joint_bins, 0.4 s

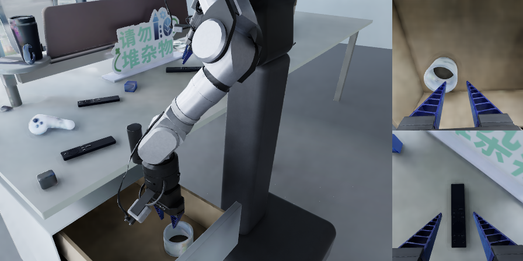R joints -25 -40 21 -96 -49 69 -106, 431 -191 315, 36 34 -87, 69 -72 0, 71. L joints 36 27 3 -78 47 41 33, -57 417 97, 0 0 -100, 100 0 0, 46. Camera -506 823 754, 55 -66 -51, -76 -65 0

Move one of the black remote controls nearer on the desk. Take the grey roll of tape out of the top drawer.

129 133 131 141 131 118 121 172 116 126 125 150 133 120 136 113
